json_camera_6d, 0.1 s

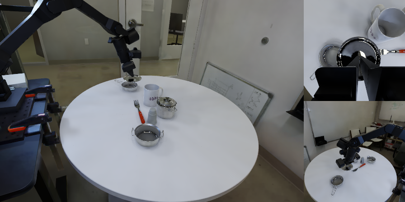R -107 -142 872, 29 78 55, 22 51 -83, 1. Camera 465, 7 -86 -51
{"arm": {"position": [-0.107, -0.142, 0.872], "rotation": [0.931, -0.363, 0.029, 0.223, 0.506, -0.833], "gripper": 0.001}}

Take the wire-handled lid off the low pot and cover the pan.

{"arm": {"position": [-0.166, -0.138, 0.968], "rotation": [0.832, -0.504, 0.232, 0.490, 0.472, -0.733], "gripper": 0.000}}
